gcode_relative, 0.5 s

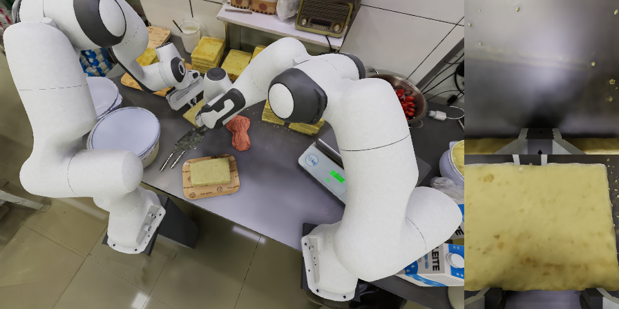R 471 180 12, 9 16 -98, 86 -51 0, 59. L 523 289 14, -19 -32 -93, 86 -51 0, 0. Camera -124 -42 802, 46 10 -88, 19 -98 -2

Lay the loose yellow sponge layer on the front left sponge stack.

T1 G91 G1 X1.5 Y3.6 Z11.2 A-0.2 B0.0 C0.4 S62.0
T2 G91 G1 X-1.5 Y-2.0 Z11.2
